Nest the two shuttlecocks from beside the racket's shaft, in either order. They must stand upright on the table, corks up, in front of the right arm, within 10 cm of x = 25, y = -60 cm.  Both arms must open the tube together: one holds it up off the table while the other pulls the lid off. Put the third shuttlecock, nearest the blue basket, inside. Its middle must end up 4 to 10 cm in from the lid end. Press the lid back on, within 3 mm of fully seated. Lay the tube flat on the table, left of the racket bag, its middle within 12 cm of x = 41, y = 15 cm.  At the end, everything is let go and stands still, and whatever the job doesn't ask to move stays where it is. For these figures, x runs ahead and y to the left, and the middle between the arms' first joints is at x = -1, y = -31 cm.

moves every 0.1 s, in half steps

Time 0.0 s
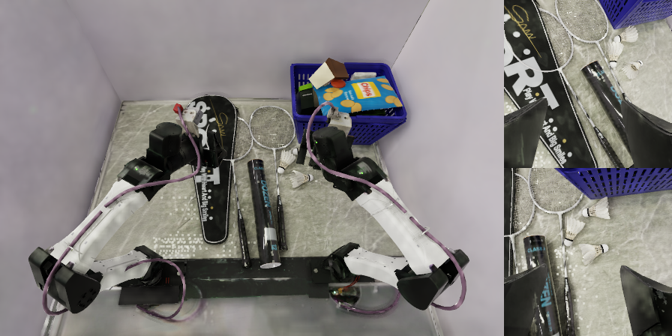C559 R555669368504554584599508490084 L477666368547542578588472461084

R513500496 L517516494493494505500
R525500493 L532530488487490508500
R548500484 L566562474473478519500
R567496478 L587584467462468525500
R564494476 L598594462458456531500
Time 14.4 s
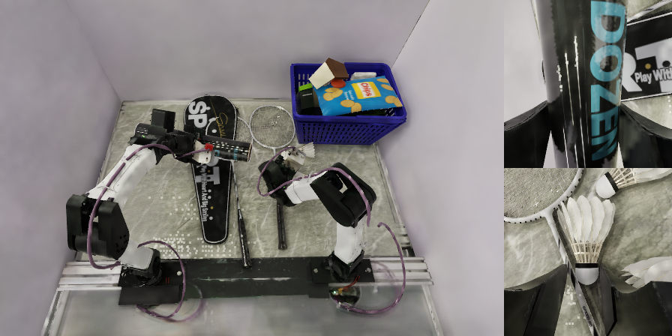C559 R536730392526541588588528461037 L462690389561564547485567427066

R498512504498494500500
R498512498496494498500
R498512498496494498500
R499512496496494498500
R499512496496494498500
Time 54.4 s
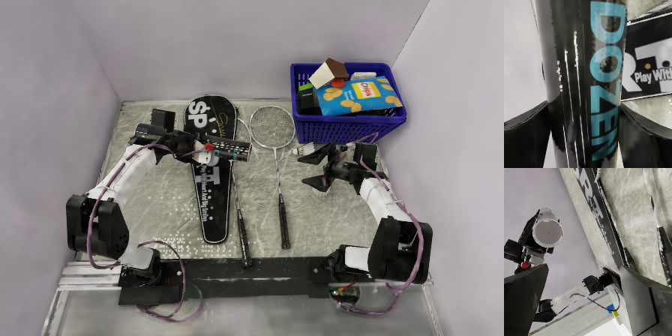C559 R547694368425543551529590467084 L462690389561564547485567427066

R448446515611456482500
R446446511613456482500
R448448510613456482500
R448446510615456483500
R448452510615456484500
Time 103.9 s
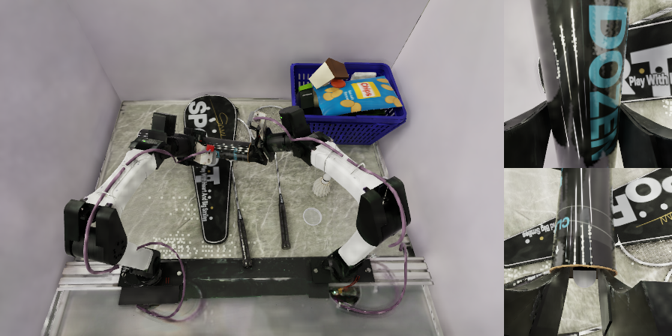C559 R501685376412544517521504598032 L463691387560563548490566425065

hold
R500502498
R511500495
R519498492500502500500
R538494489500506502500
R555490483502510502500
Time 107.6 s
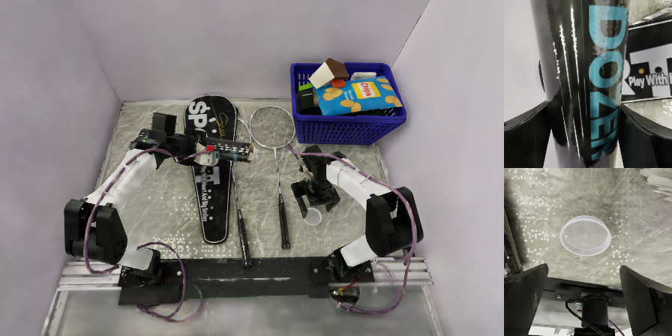C559 R562723342499600500596501529084 L463691387561564548490566425065

R500528502
R499528504
R496530512
R494526517506500503500
R494526515506500503500
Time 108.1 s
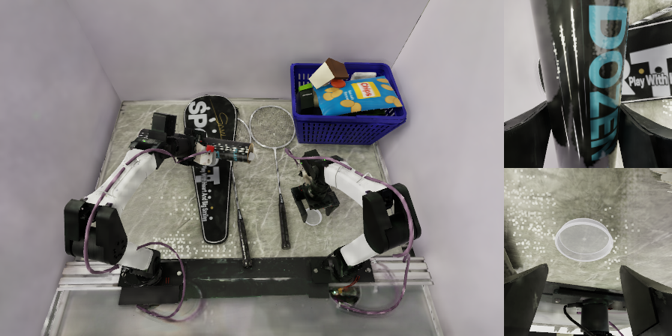C559 R563728340500600497596500529084 L463691387561564548490566425065

R494522515506500503500
R494518515506500503500
R494518515506500503500
R494520513506500503500
R494522513506500503500
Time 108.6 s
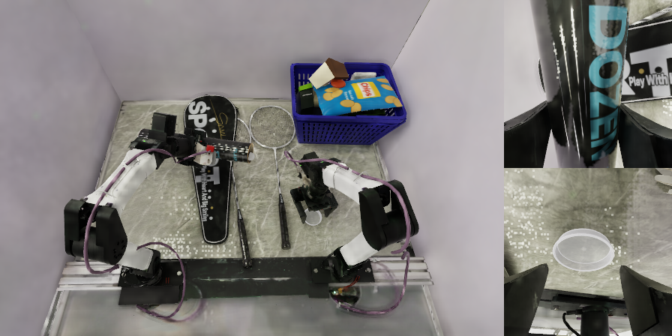C559 R562732340500600497596500529084 L463691387561564548490566425065

R494516513506500503500
R494510515506500503500
R494504513506500503500
R495502511
R497502510
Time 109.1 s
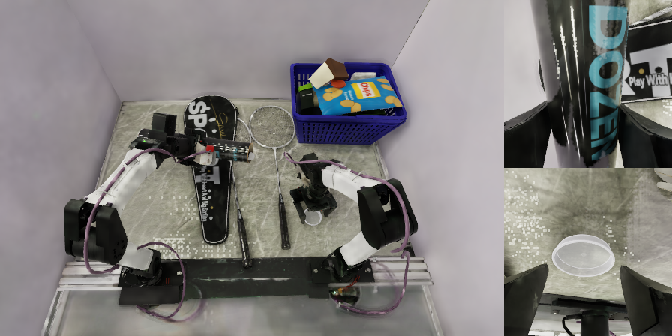C559 R562733341500600498596500529084 L463691387561564548490566425065

R497502510
R497502510
R497502506
hold
hold
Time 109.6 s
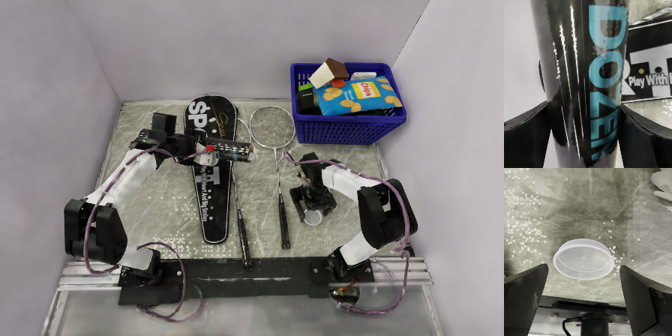C559 R562733342499600500596501529084 L463691387561564548490566425065

hold
hold
hold
R500500498500500500460
R500500500500500500460
R500500500500500500460
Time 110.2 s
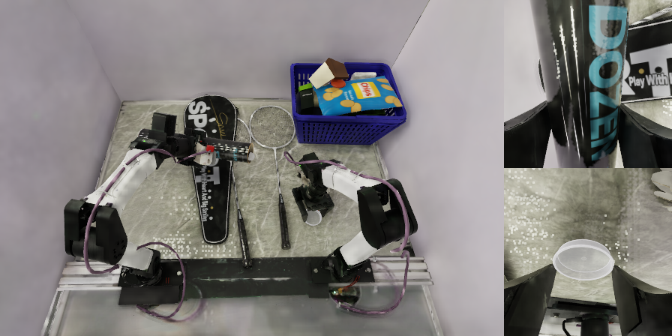C559 R562734342499600500596501529065 L463691387561564548490566425065

R500500500500500500460
R500500500500500500460
R500500500500500500460
R500478500
R500456500
R486420512513492512490
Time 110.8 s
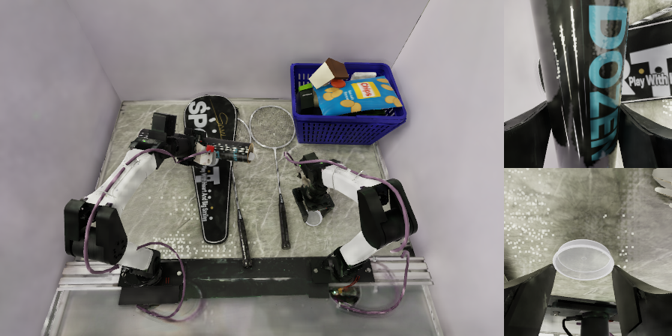C559 R562732342500600499596501529065 L463691387561564548490566425065

R470384528525484521490
R452378544544474536490
R438390546549466545490
R432410542550458549490
R425420549554456551490
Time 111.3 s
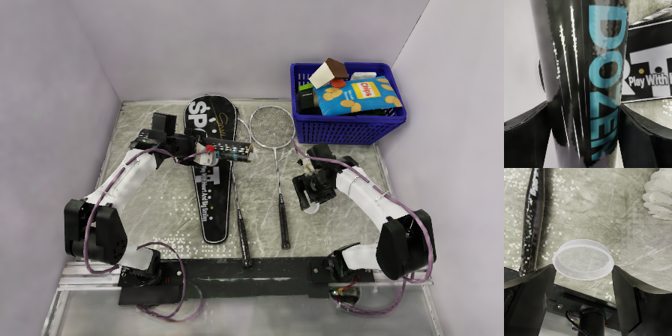C559 R555715348479595521590511541065 L463691387561564548490566425065

R420420556558454554490
R418418558561452556490
R418416558563452557490
R416412560565452557490
R413406561569452557490
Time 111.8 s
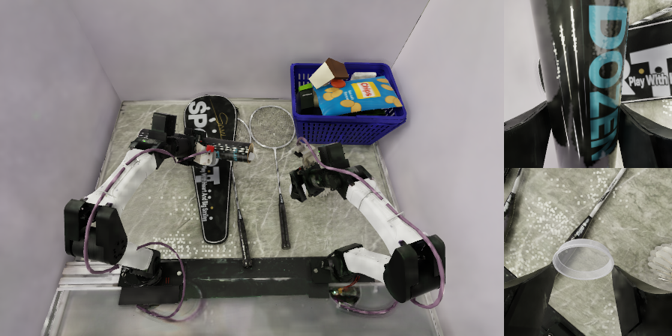C559 R544704355446575539574520564065 L463691387561564548490566425065

R411400561571452558490
R411394561573450560490
R412386559577450560490
R414380558579450561490
R414380554579450559490
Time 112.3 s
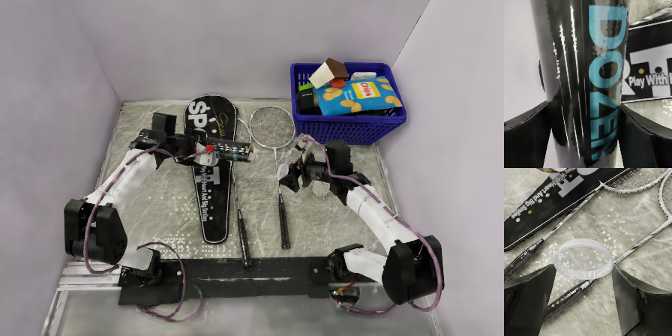C559 R533694364421543544554516582065 L463691387561564548490566425065

R409392547566454551490
R406402538555456543490
R410420529540462531490
R411432517529464522490
R436430510524474515490
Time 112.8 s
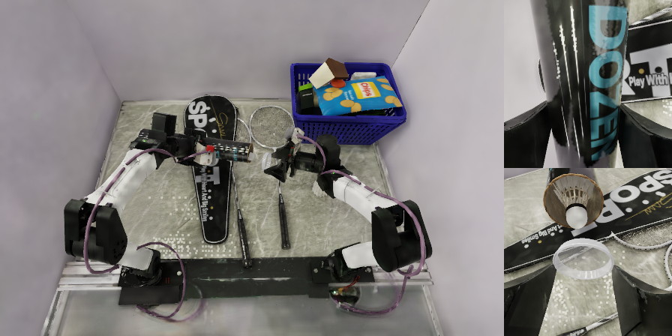C559 R519690372407518532534509594065 L463691387561564548490566425065

R459428507525482513490
R478438501521490511490
R482448500517490508490
R484452500515492508490
R484454500515492508490
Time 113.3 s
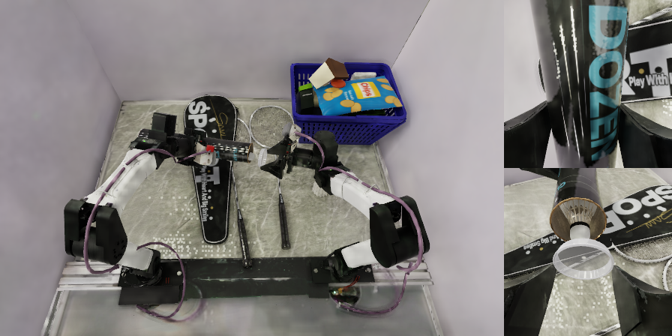C559 R515685373405514528529505596065 L463691387561564548490566425065

R486460498515494506490
R490472499510496503490
R496484498506498503490
R500490500
R502496500
